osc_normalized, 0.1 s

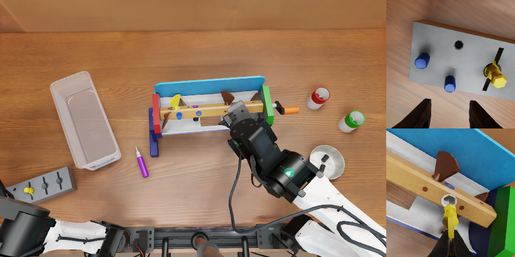R 284 -103 230, 76 5 -65, 39 -83 40, 3. L 113 567 107, 1 0 -100, 51 -86 0, 33. Camera 29 40 917, 33 -1 -94, -2 -100 1

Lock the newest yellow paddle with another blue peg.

[0.000, 0.000, 0.000, 0.000, 0.000, 0.000, 1.00, -0.001, -0.003, 0.000, 0.000, 0.000, 0.000, 0.34]
